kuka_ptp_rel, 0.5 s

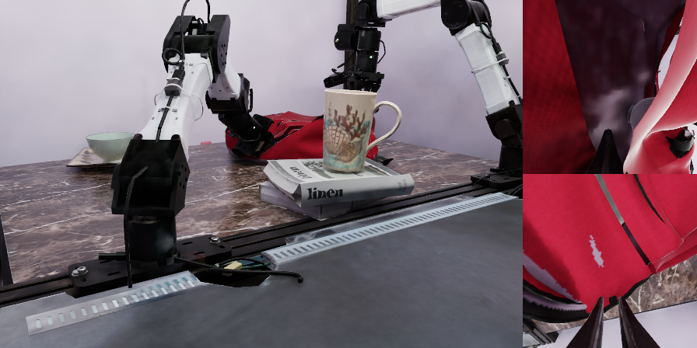R joints 12 119 111 -79 -4 -64, 404 -322 131, 3 8 -100, 96 -29 1, 21. L joints -40 145 110 -7 26 -59, 449 -63 27, 24 -77 -60, 2 -61 79, 0. Camera -552 563 269, 83 -49 -25, -51 -86 -1

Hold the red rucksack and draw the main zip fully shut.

R: PTP_REL {A1 0.20, A2 -0.72, A3 -1.28, A4 0.76, A5 0.16, A6 -0.14}
R: GRIP(0.0)
